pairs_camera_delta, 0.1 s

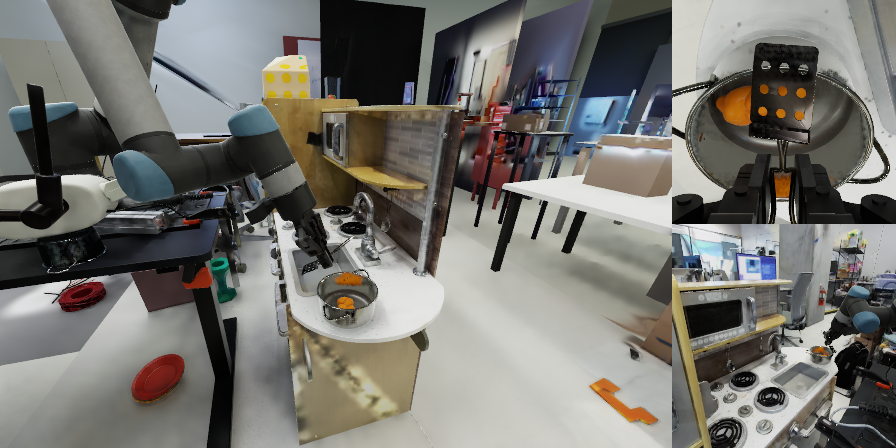R -22 68 533, 43 85 31, 10 -39 92, 12. Camera 405, 0 -92 -39

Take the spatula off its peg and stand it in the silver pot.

position x=+16 y=+4 z=+0 rotation rx=+0.0 ry=+0.1 rz=+0.0 grip=-11
